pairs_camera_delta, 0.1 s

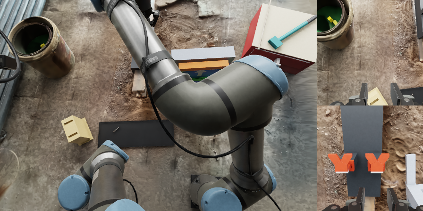R -62 -328 721, 3 42 91, 99 7 -7, 35. L -413 -111 462, 6 -6 100, 100 6 -6, 35. Camera 831, -4 -27 -96

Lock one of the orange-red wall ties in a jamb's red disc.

R: position x=+1 y=-2 z=+1 rotation rx=+0.0 ry=-0.1 rz=+0.0 | L: position x=+0 y=+0 z=+0 grip=+1
